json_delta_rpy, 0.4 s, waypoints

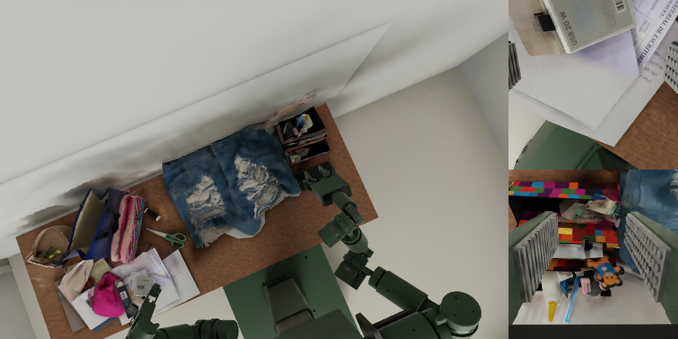R 505 -271 188, 43 -1 -90, 3 100 0, 46. L 334 424 136, 25 -1 -97, 61 -78 16, 85. Camera 484 -30 1458, 9 -4 -100, -40 -92 0

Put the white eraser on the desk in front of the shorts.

{"right": {"position": {"x": 84.4, "y": 1.2, "z": -112.7}, "rotation": {"roll": 8.1, "pitch": 13.2, "yaw": -5.9}, "grip": 0.56}}
